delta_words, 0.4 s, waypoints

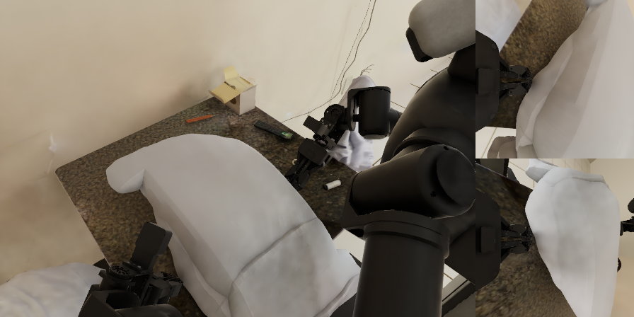R 144 707 576, -56 69 -46, -64 0 77, 0. L -139 702 308, 25 82 51, 89 1 -45, 0. Camera 746, 0 70 71, 100 0 0

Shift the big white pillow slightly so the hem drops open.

R left 5 up 3 near 11 ccw 1 tipleft 1 L right 12 down 1 away 5 cw 1 tipright 1 open 1
